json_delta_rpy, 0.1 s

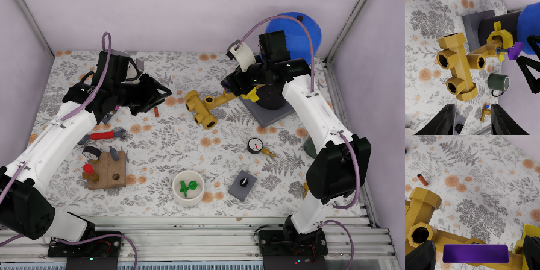R 432 -120 260, 51 52 -69, 73 -69 2, 67. L 345 77 280, 45 -67 -59, 11 -61 78, 30. Camera -161 4 956, 49 -4 -87, -1 -100 4

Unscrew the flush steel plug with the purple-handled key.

{"right": {"grip": 0.73}, "left": {"grip": 0.33}}
